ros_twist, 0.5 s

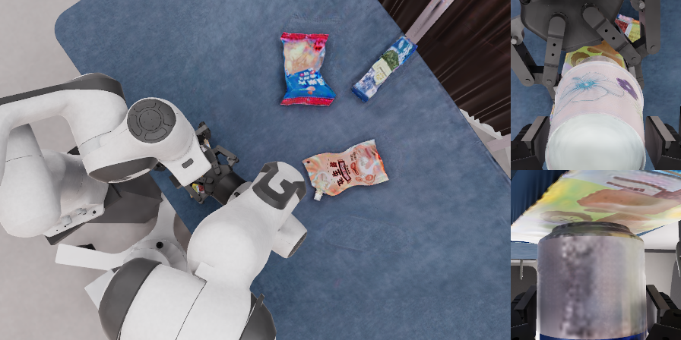R 265 125 78, -24 91 -34, -97 -25 1, 61. L 265 128 180, 1 0 -100, -100 0 -1, 60. Camera 307 -93 1214, 5 10 -99, 81 -58 -1

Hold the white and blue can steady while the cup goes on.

right_twist: {linear: {x: 0.000, y: 0.000, z: 0.000}, angular: {x: 0.00, y: 0.00, z: 0.00}}
right_gripper: {position: 0.061}
left_twist: {linear: {x: 0.001, y: 0.000, z: -0.008}, angular: {x: 0.00, y: 0.00, z: 0.00}}
left_gripper: {position: 0.060}
